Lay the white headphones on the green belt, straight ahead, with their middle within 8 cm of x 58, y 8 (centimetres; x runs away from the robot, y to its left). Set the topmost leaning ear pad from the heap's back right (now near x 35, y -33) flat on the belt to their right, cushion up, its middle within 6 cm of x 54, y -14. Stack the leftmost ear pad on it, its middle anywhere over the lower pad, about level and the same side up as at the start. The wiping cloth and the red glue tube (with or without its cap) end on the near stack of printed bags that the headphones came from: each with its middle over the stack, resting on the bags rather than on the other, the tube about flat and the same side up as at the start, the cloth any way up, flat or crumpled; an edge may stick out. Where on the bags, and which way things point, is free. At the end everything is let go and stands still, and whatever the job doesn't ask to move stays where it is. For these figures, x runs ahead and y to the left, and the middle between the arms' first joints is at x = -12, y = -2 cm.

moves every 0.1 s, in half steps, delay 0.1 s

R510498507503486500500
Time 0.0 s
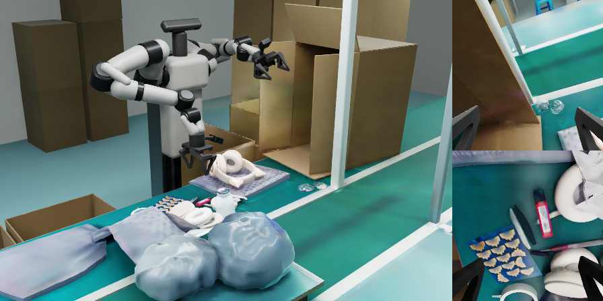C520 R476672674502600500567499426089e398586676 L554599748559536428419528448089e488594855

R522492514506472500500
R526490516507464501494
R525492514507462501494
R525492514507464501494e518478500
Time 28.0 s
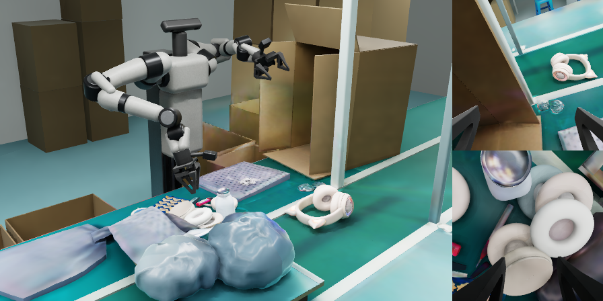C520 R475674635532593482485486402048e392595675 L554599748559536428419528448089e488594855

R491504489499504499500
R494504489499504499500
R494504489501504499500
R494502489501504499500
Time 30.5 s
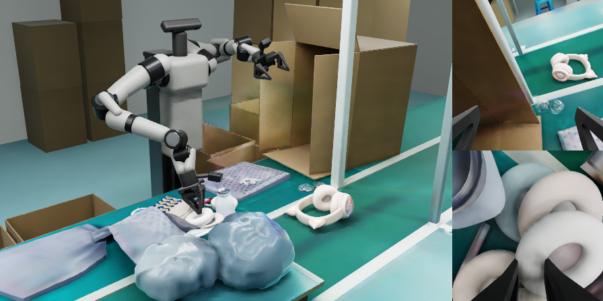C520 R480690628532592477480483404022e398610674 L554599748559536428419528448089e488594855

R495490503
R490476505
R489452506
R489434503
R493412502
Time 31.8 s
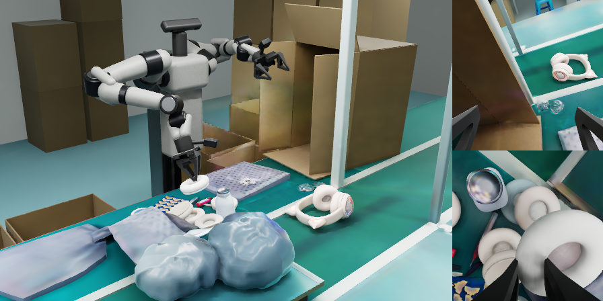C520 R477662630531592476480481404022e393592675 L554599748559536428419528448089e488594855

R503500503
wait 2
R524498503500488503490
R545498503499478507490
R569494500496470507490
R579492501496468510490
R559490500496478507490
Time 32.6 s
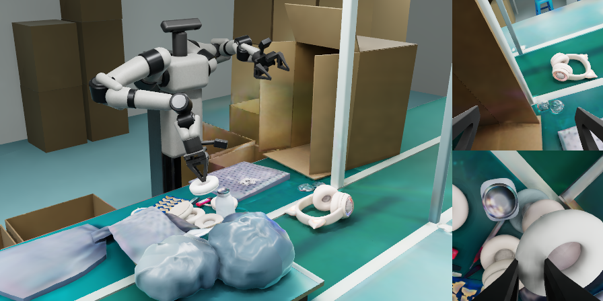C520 R485663631528594481496481402022e399596672 L554599748559536428419528448089e488594855

R565484499495476506490
R566490495493470510490
R561490498495476506490
R568482499495474503490
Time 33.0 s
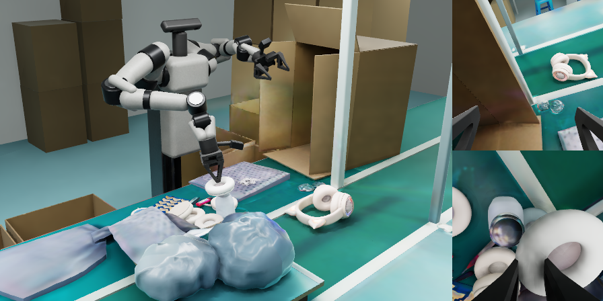C520 R498663632525596485517480403022e411596669 L554599748559536428419528448089e488594855

R568488493495470509490
R556490497496476507490
R567486503495474506490
R568490499493470510490
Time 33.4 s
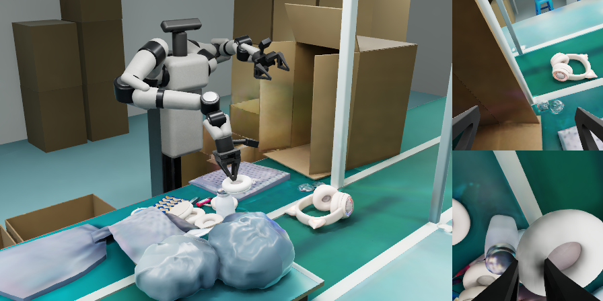C520 R508662631522597486534479408022e421595668 L554599748559536428419528448089e488594855

R557494500495476509490
R564494504495474506490
R565504496495470509490
R554508497496478510490
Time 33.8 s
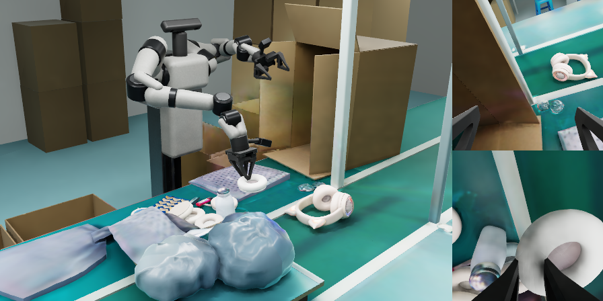C520 R518662631518598487550480416022e431594669 L554599748559536428419528448089e488594855

R555518504496478507490
R558532495496476507490
R556544494498476509490
R544558499499484507490
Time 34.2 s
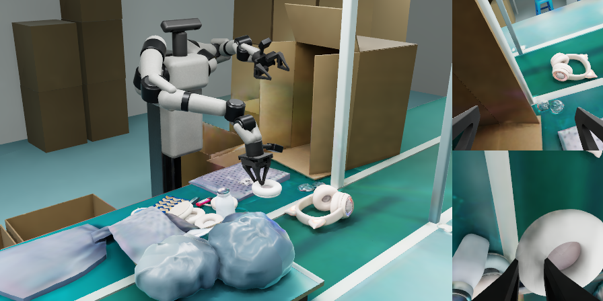C520 R528667630514598487564481425022e442597670 L554599748559536428419528448089e488594855

R533568500499490504490
R525568493499492501490
R521568489
R515566489
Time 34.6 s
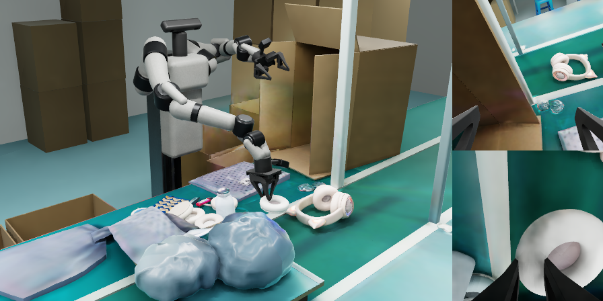C520 R534681629511599488570484430022e451604674 L554599748559536428419528448089e488594855

R512552495
R511544497
R511536494
R510534495
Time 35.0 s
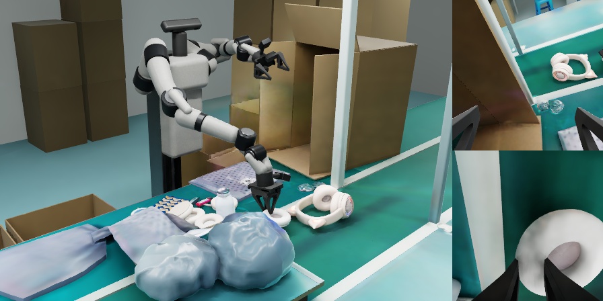C520 R535692627511599488570484430022e457610677 L554599748559536428419528448089e488594855

R507524498
R507518498
R507514495
R507516495
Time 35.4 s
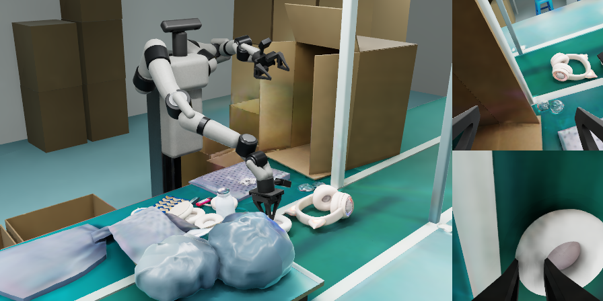C520 R536696626511599488570483430022e461612679 L554599748559536428419528448089e488594855

R504516498
R504512498
R505506497
R505506497
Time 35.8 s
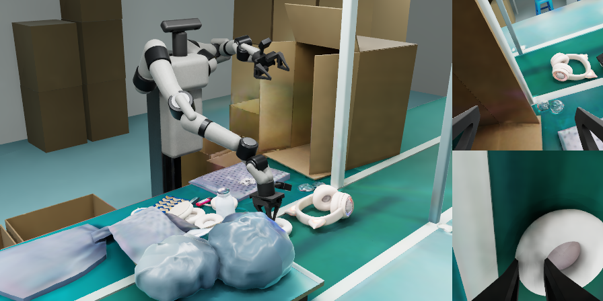C520 R536699626511599488570484430022e463613680 L554599748559536428419528448089e488594855

R505506497
R504510498
R504508498
R503506500499500499525
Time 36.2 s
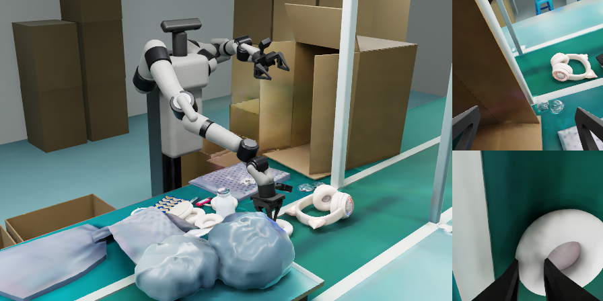C520 R537700626512599488570483430022e464613681 L554599748559536428419528448089e488594855

R500504500500500500525
R500502500500500500522
hold
hold
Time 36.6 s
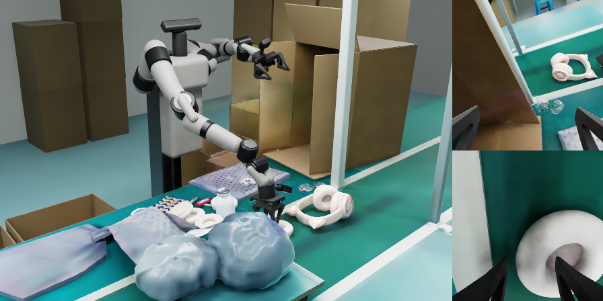C520 R537701626512599488570483430045e465613681 L554599748559536428419528448089e488594855

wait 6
R500488500
R500476500
R495454503
R483436504
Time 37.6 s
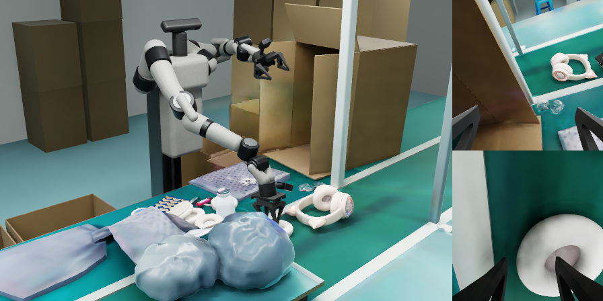C520 R538698627512599488570483431045e462612680 L554599748559536428419528448089e488594855

R463424520500504500500
R444418536499508501500
R437442543499510501500
R443464540497514500500
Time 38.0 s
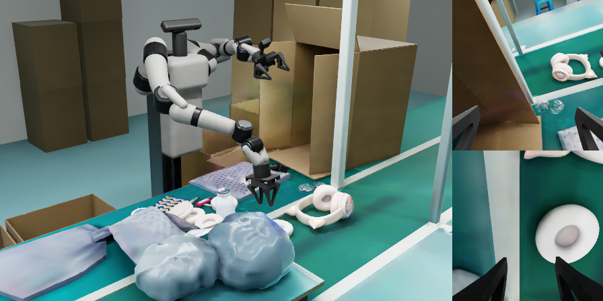C520 R532684635513599488569483429045e449605673 L554599748559536428419528448089e488594855

R447480544499514501500
R466492529501508501500
R468490527500508500500
R458490541499512499500
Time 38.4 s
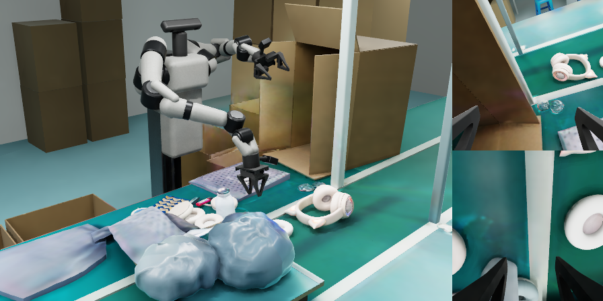C520 R523680644511598487563483424045e439600670 L554599748559536428419528448089e488594855

R449488554500512500500
R466496532501508501500
R462502528499508501500
R453502538499510501500
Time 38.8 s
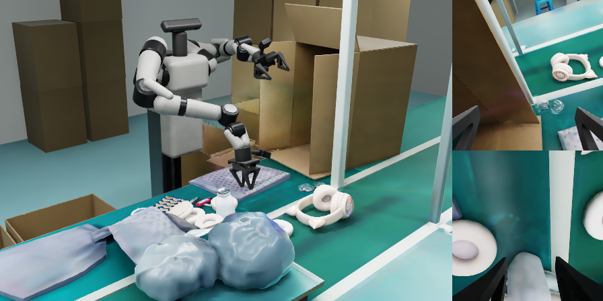C520 R517678651511598485558481421045e433599670 L554599748559536428419528448089e488594855

R441508557501510501500
R459508533501508501500
R459510531501508501500
R450510538501510501500
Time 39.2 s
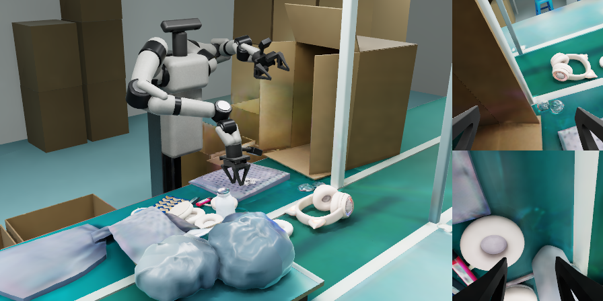C520 R510679660511598485554481418045e428600669 L554599748559536428419528448089e488594855

R445514550503508503500
R459512531501506501500
R467508524
R467508524501506501500
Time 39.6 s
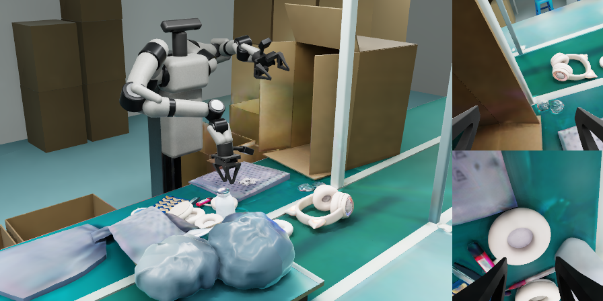C520 R502680667510598485551481416045e423603670 L554599748559536428419528448089e488594855

R469508523501506501500
R473510521
R477506514501504501500
R479504511
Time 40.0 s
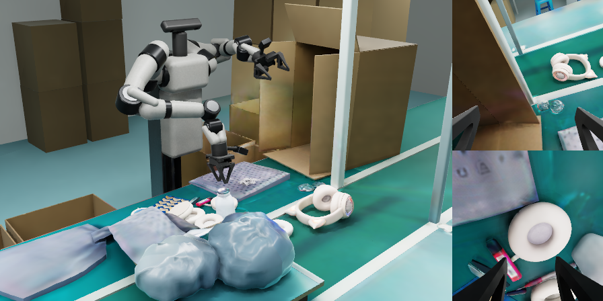C520 R497682672509598485550482415045e420605670 L554599748559536428419528448089e488594855

R485504508
R486502506
R488502508499504501500e500490500
R488502508e501488499
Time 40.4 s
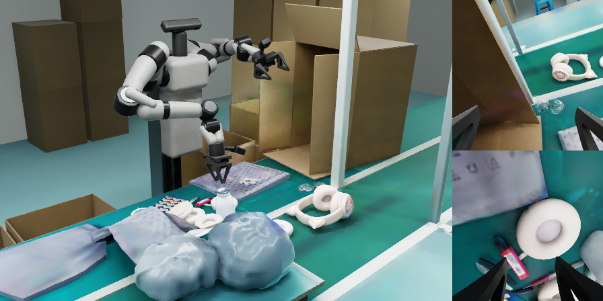C520 R495682674509599485548483414045e418606670 L554599748559536428419528448089e488594855

R492498500
R492500503
R492502503
R492502503
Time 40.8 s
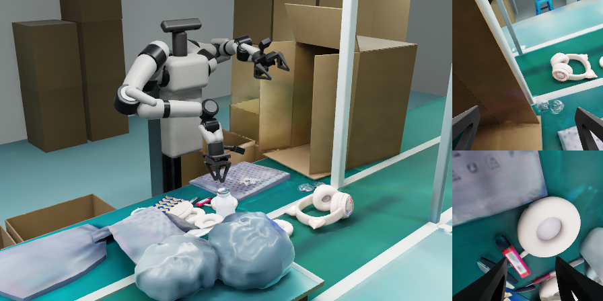C520 R494682674510598484547481414045e418605670 L554599748559536428419528448089e488594855

R492502503
R493502502
R495502503
R494502500
R497502500
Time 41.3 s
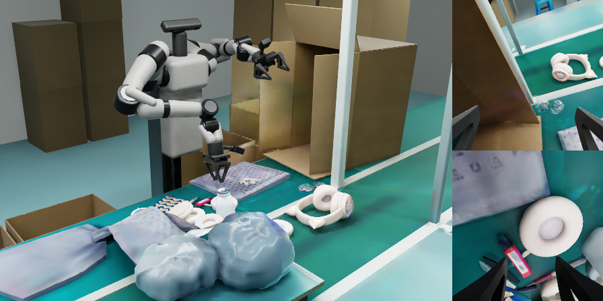C520 R494682674509598484547482414045e418605670 L554599748559536428419528448089e488594855

hold
hold
hold
R500516497
R501532496
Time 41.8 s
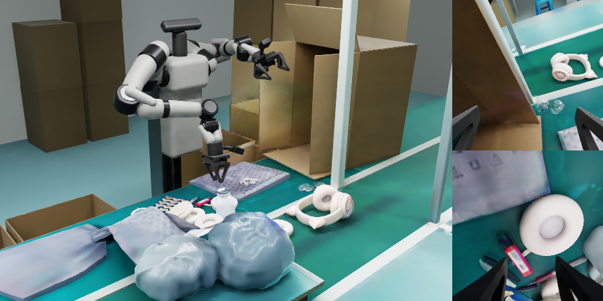C520 R493682674509598484547482414045e418605670 L554599748559536428419528448089e488594855

R504548493
R509554492
R509550492
R507546495
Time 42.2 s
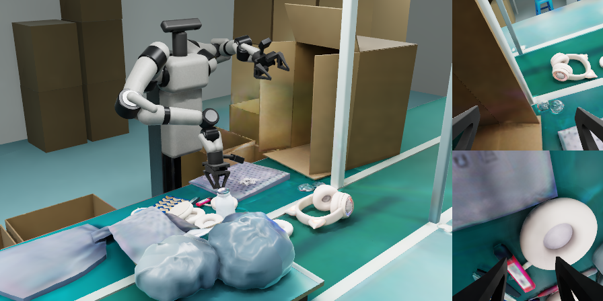C520 R493691673508598485547483413045e419609671 L554599748559536428419528448089e488594855

R508536494e513508501
R508530494e513504501
R507516495
R510508495
